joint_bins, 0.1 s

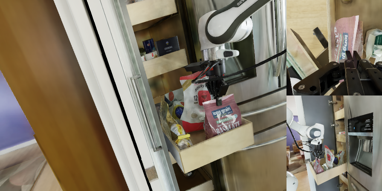R joints -3 -29 6 -145 17 115 119, 381 76 134, -4 21 -98, 82 -54 -15, 3. Camera 87 691 447, 74 -61 -29, -68 -68 -28

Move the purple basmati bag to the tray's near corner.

128 128 128 128 128 128 128 0
